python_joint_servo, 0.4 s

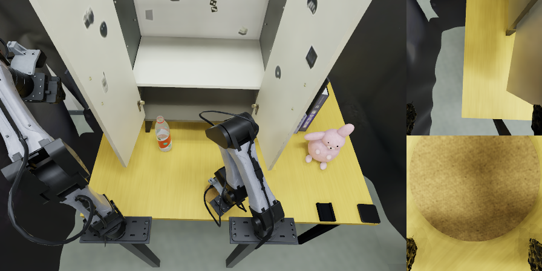R joints 33 138 15 45 -3 -7, 152 -131 28, 16 13 -98, 64 -77 0, 91. L joints 39 90 111 -88 17 35, 276 392 517, 47 1 -88, 0 -100 -1, 94. Camera -179 -22 1033, 54 -2 -84, 0 -100 2
right.servo_j([0.567, 2.402, 0.254, 0.787, -0.044, -0.126])
right.gripper.move(0.091)
left.servo_j([0.686, 1.567, 1.942, -1.543, 0.304, 0.620])
left.gripper.move(0.094)

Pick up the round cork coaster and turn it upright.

right.servo_j([0.569, 2.476, 0.313, 0.827, -0.043, -0.122])
right.gripper.move(0.093)
